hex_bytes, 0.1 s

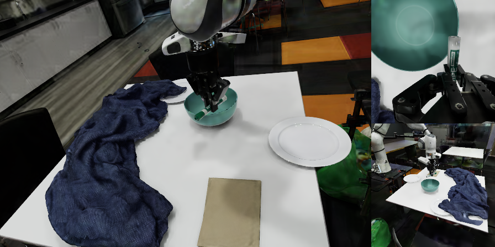R -9 358 547, -1 100 -2, 69 -1 -72, 17. Camera 465, -13 59 80, 98 22 0

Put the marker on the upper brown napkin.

73E8DA81980B801806FFA
